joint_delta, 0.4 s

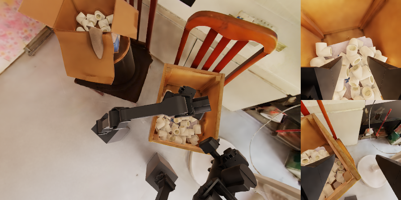R joints -9 64 81 -57 0 0, 300 -279 327, 75 -12 -65, -16 -99 -1, 85. L joints -42 118 129 -79 -16 -53, 375 -43 236, 45 -3 -89, 20 -97 13, 51. Camera 150 -7 911, 18 15 -97, 65 -76 0

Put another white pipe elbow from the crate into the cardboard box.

R465491528463496497500 L475514521476449452501
